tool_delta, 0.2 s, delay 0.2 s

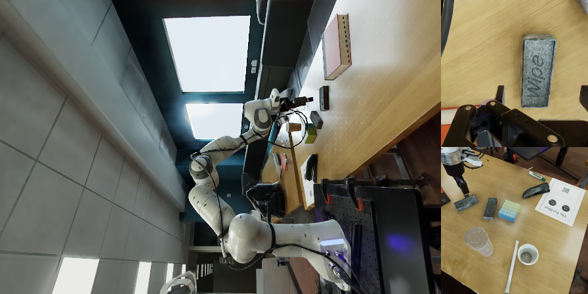R 1102 419 -367, 2 99 -12, 100 -3 -9, 88. Camera 514, 99 -4 -12, 4 100 0

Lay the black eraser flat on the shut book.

R499511504505497501500
